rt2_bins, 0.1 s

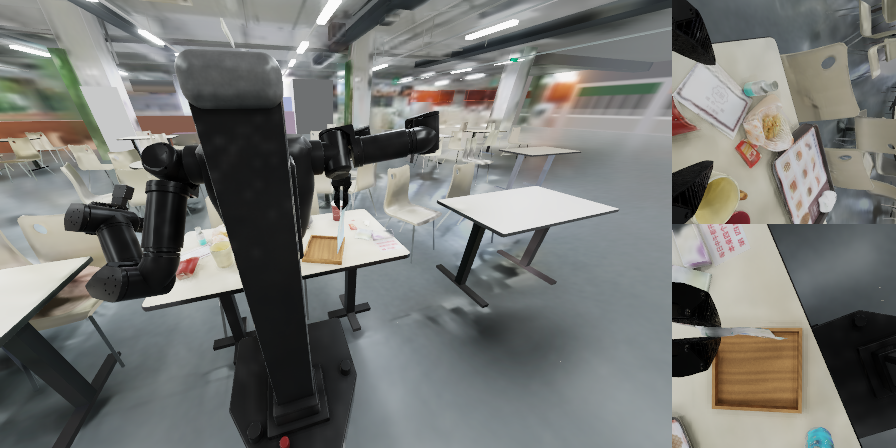R 216 -310 270, 0 0 -100, 36 93 0, 9. L 268 443 242, 75 -30 -58, -39 -92 -2, 92. Camera -675 -53 708, 84 -22 -49, -25 -97 0

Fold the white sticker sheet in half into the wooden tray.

0 128 128 128 128 128 128 255 128 128 128 128 128 128 0
